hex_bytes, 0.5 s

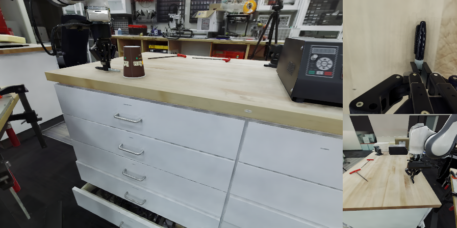R -274 147 723, 0 100 1, 39 0 92, 11. Camera 164, 1 45 89, 100 -2 0

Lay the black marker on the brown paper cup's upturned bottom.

6FD66B36E800800800FFF
